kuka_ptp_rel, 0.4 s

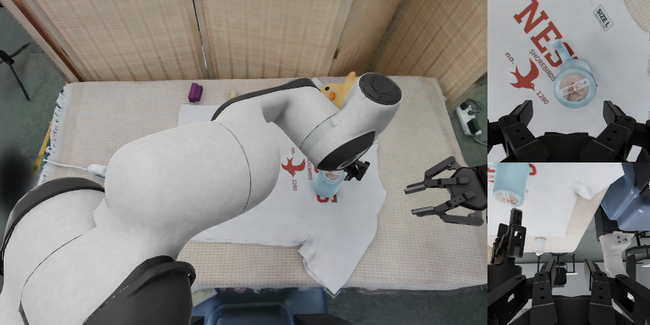R joints 5 -4 -48 -131 33 82 -10, 336 -358 285, -8 84 -53, -100 -8 2, 36. L joints -23 32 -28 -98 17 127 -63, 465 -237 153, 0 -2 -100, -62 -79 2, 85. Camera 185 -22 842, 40 2 -92, -1 -100 -3

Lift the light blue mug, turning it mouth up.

R: GRIP(36.0)
L: PTP_REL {A1 -1.40, A2 1.87, A3 0.66, A4 2.62, A5 0.25, A6 -0.74, A7 -1.51}
